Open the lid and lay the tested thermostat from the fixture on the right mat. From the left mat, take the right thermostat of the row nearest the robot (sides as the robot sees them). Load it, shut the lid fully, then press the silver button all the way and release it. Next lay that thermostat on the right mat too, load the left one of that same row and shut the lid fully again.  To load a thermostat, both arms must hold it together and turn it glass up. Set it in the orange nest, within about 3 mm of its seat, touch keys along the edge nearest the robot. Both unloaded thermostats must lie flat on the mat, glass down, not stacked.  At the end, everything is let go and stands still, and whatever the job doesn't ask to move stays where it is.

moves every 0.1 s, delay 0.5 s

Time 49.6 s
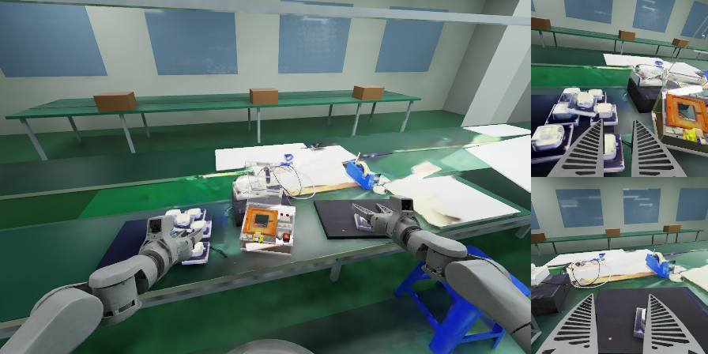C530 R593626410491528596600505508084e600599244 L441630378509547588599485498045e398586227 E500530

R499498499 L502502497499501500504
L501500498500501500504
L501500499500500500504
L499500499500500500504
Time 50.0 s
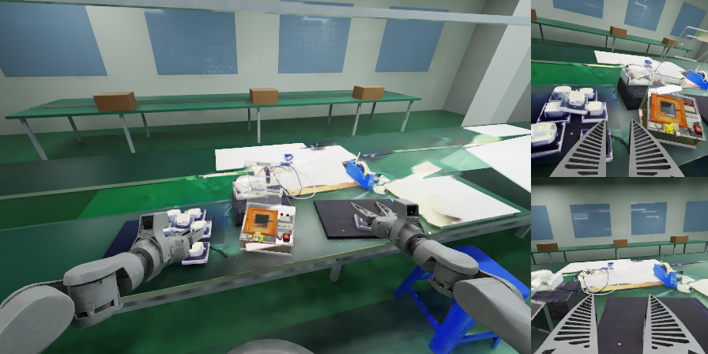C530 R590622406486521597599505513084e601598238 L445625374516548586598480493036e396582223 E500530

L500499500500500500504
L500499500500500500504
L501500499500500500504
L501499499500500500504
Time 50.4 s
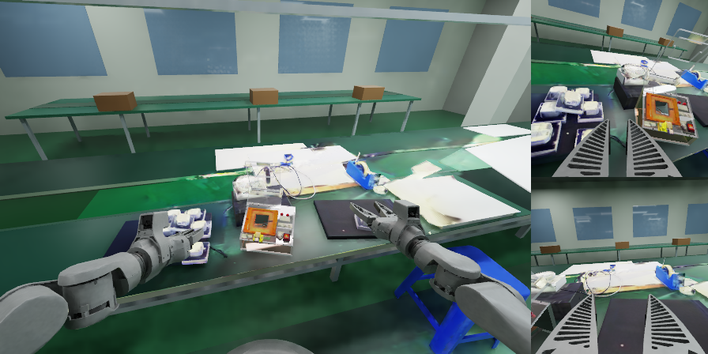C530 R589621405486520597599505514084e601598236 L446625373518548586598480491026e395581222 E500530

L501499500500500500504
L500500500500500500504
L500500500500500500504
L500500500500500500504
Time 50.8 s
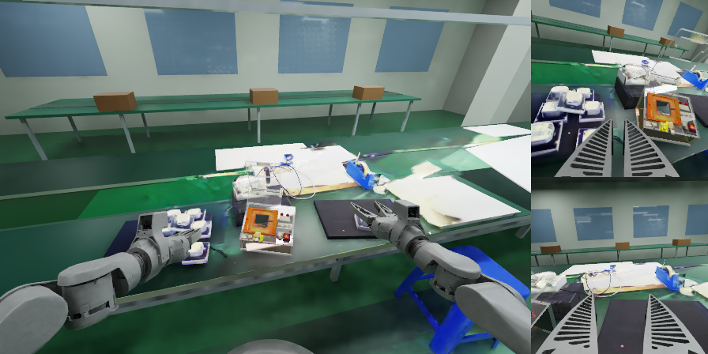C530 R589621405485519597599505514084e601598236 L446625373517548586598480492016e395581222 E500530

L500500500500500500504
L500500500500500500504
L500500500500500500504
hold
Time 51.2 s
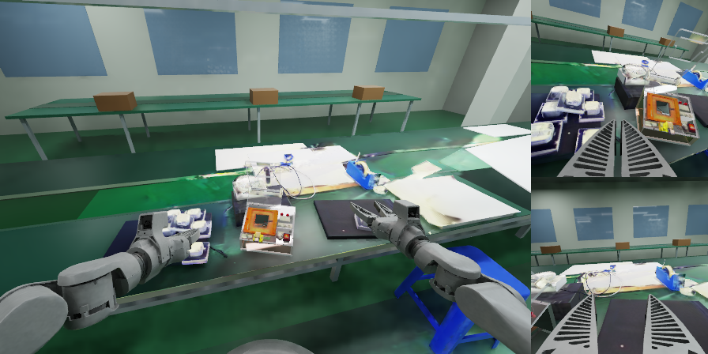C530 R589621405485519597599505514084e601598236 L446625373517548586598480492007e395581222 E500530

hold
L496512500501498503540
L492524501502495506540
L486531500502492507540
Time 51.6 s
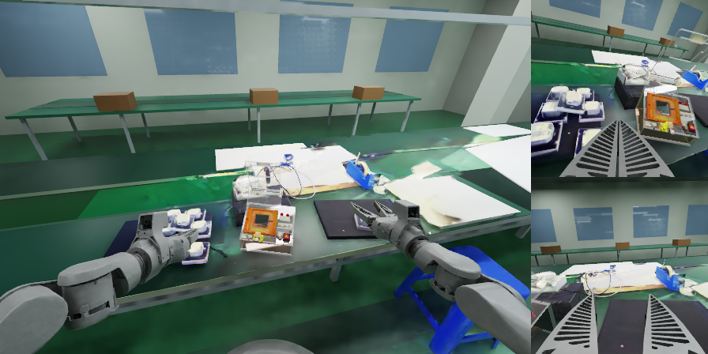C530 R589621405485519597599505514084e601598236 L446625373517548586598480492000e396581222 E500530

L484533501503492508526
L487525501502494506516
L488525501502493505518
L488525503503493506514
L489524504502494505508
L492511504502497503500
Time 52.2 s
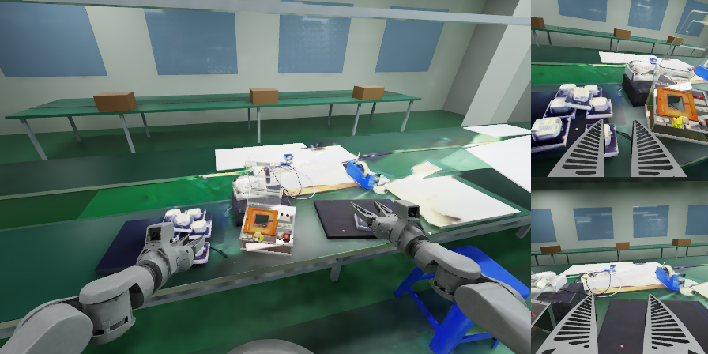C530 R589621405485519597599505514084e601598236 L443634373507547588599489498050e398584222 E500530

L495508506501498501506
L498510507501499501505
L498509508
L498507507
